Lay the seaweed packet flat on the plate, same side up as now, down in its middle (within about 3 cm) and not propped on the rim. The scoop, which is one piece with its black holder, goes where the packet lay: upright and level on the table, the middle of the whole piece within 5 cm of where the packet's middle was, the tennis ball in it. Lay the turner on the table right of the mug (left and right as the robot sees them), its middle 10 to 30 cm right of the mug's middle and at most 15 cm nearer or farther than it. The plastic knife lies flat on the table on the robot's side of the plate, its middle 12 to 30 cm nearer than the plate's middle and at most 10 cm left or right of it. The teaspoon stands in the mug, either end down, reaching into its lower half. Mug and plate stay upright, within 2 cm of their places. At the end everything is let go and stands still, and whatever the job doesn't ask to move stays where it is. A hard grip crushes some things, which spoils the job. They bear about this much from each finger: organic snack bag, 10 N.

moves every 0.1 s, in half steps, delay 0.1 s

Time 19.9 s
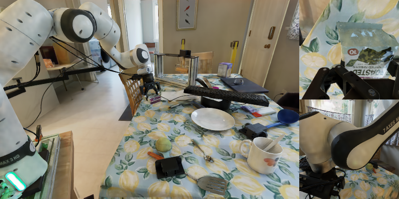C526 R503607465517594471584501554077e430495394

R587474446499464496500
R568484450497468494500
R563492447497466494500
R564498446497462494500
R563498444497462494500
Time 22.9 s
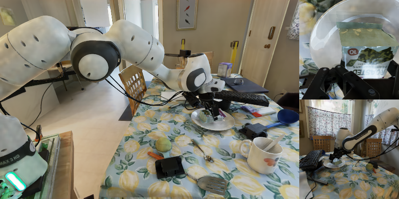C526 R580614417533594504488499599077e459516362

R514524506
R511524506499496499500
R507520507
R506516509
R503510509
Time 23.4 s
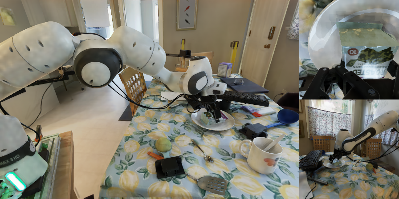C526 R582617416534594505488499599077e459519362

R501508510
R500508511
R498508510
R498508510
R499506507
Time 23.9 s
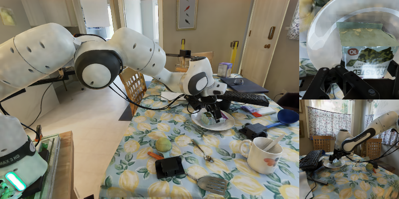C526 R582617417534594505487499599077e459520362

R500504503
hold
R501498496
R500498494
R500498494
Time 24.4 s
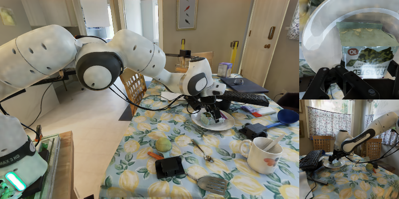C526 R582618418534594505486499599077e459522363

hold
hold
hold
R497500500499500501512
R497498500500500500512
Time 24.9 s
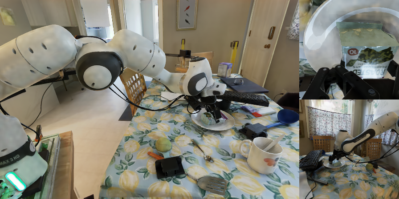C526 R582618417534594505486500599080e459522363

R499498501500500500508
hold
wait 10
R493476496
R489454494
R469442477503510503500
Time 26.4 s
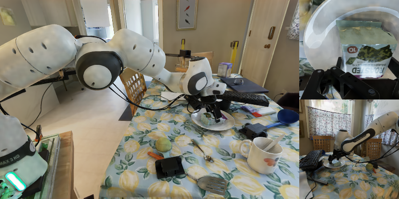C526 R582616417534594505486500599088e459519362

R451438458503520506500
R431456436504532510500
R417474421506538511500
R426490433506532509500
R422498434507534507500
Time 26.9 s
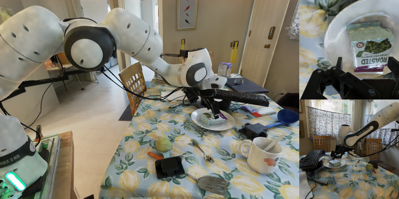C526 R576607409531595500503499600088e456505360

R417500435510538507500
R427500448508532506500
R424496445508534506500
R423492441508538506500
R433494454508532506500
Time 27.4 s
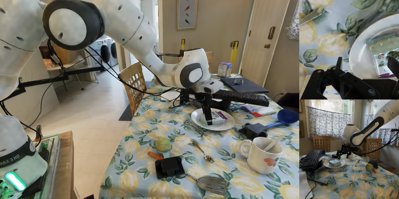C526 R566608397526596496526497597088e452494356

R428492450510532504500
R426492447510536504500
R434494455508530503500
R430494451510532504500
R426494450510536504500
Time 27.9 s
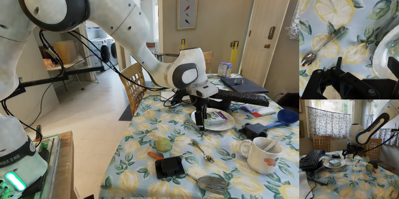C526 R556607386521598494546495589088e447485353

R437494458508530503500
R433494454508532503500
R430494451510536504500
R438494463508530503500
R435492457508532503500
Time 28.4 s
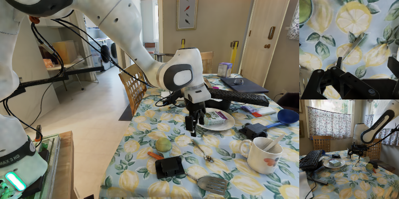C526 R546606375516599493565495576088e442478351

R431492453508536503500
R441494463508530503500
R438494457508532503500
R434494453508536503500
R444494463507530501500
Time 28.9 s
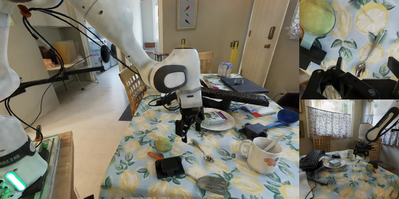C526 R536606365510599494580496560088e437473348

R440492458507532501500
R435492454508536503500
R444494463507530501500
R441494457507532501500
R438492454507536501500
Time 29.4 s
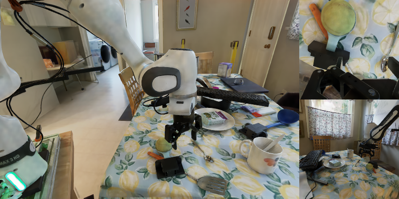C526 R527605354505600495591498541088e432468345

R449494465507530501500
R451494467507532501500
R455494471507532501500
R458496474506530503500
R462498478504522501500
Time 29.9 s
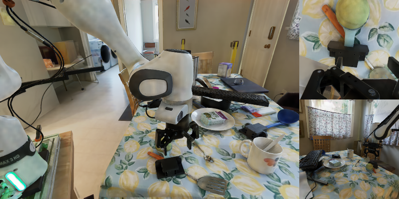C526 R519605346501600498598499520088e427465342

R468502484503516500500
R472504488503510500500
R477504491501508499500
R482504493501506499500
R485502493500506497500
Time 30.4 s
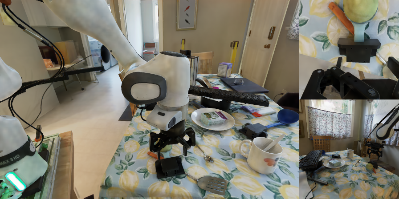C526 R514606342499600499599501512088e426464341

R486502494500506497500
R487502496
R493500499
R496500501
R499498504
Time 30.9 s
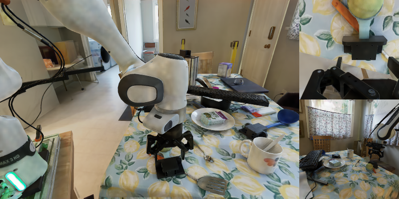C526 R512606340498600499600502510088e425463341

R500498506
R501498507
R501498507
R499498507
R497500506
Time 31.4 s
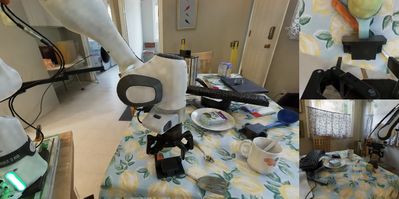C526 R512606340499600499600501509088e425463341

R499500504
hold
hold
hold
hold
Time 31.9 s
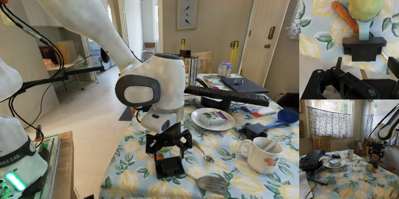C526 R512606341500600500600500509088e425463341

R503516497
R504530496
R506540497
R506546497500498500500
R509546497
R509542497
R510538499500496503500
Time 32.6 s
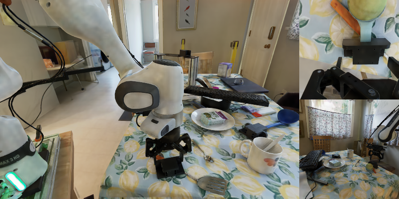C526 R511611341501600500600499509088e427464340

R510534499
R513532499
R517530497
R517524497
R517520497
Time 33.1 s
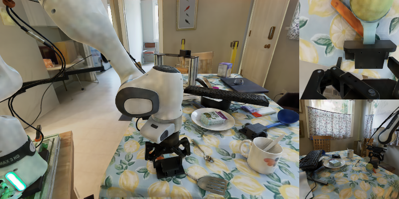C526 R511614341500600500600500509088e429466340

R517516497
R517516497
R517514497
R514514497
R511512497
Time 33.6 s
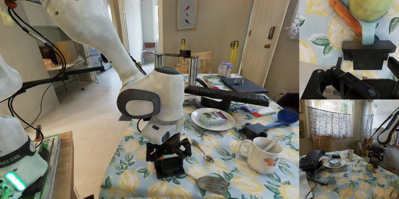C526 R512615341500600500599500510088e430467340

R506508497
hold
hold
R497494500
R497494500
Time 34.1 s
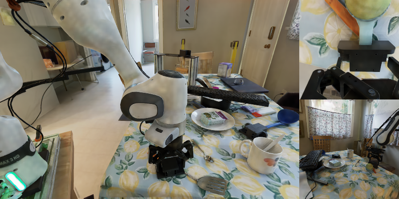C526 R513617341500600500599500511088e432468340

R497494500
R497496500
R494496500
R496496501
R496496501
R494496500
R494496500500500500460
R494496500500500500460
R494496500500500500460
R494498500500500500460
R494498500500500500460
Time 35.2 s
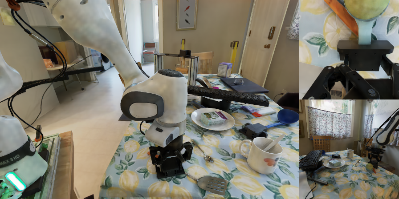C526 R513616341500600500599500511058e432468340

R494500500500500500460
R497500500500500500460
R499498501500500500460
hold
hold
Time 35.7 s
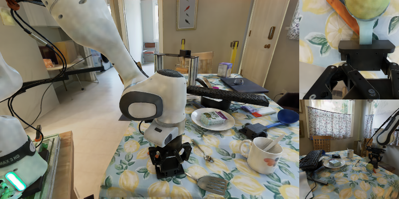C526 R512616341499600500599501511058e430467340

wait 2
R501454501
R501408501
R500414500
R497434500
R493468501
R490494501
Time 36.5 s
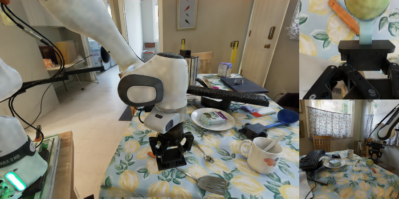C526 R514604341501600500599499511058e425463341

R493506501
R497506500
hold
R506500500
R507500501
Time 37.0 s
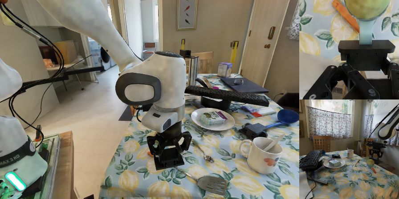C526 R512605340500600500599500511058e424462341

R506500503
R507500501
R507500501
R506500500
R506502500
R503502500
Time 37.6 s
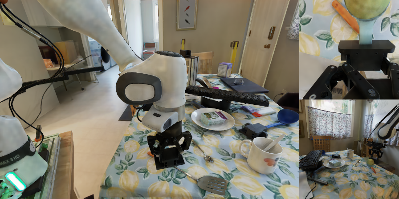C526 R512605341500600500599500511058e424462341

R503504500
R503504500
R498504530
R494504559
R489502586
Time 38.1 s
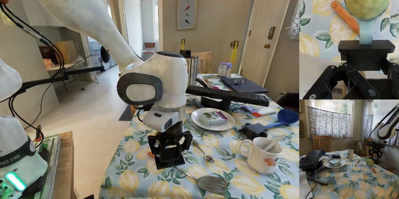C526 R513605343499600500599501512058e424463342

R491502571
R489502575
R488502573
R486502583
R488502565
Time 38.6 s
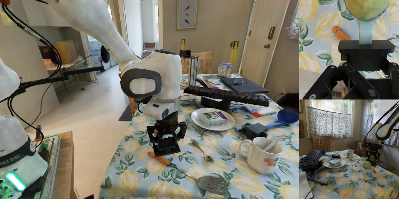C526 R511606358499600501599501513058e424463346

R488502568
R489502572
R489502583
R492502564
R494502568
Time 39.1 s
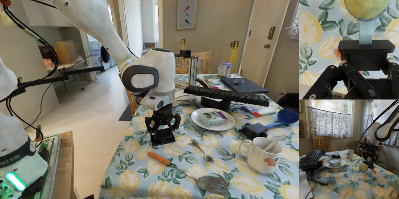C526 R509606373499600501599501513058e424463350

R495502569
R492502581
R495502561
R494504565
R495504569
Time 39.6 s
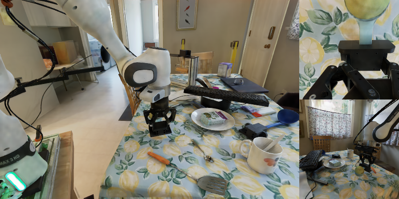C526 R507606387499600502599501512058e424464355

R495504581
R496502562
R496504565
R498504566
R496504576
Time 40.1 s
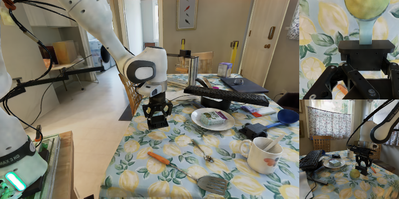C526 R505607401499600502599501512058e425466360

R498502561
R496504565
R498504569
R498504581
R501504561
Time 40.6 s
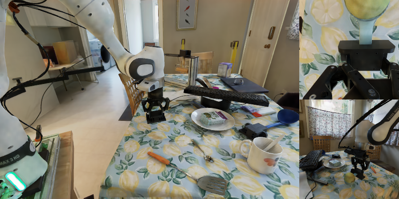C526 R503607415498600502599501512058e426468365

R499504565
R501504569
R499504582496502496490
R501504564
R501508566
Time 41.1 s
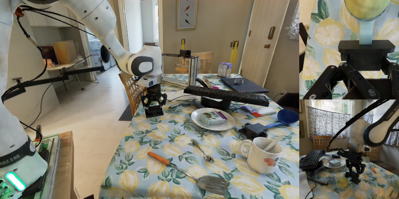C526 R501608430499600502599501512058e427472371

R502508568
R502508571
R504508564
R505518551
R507526535
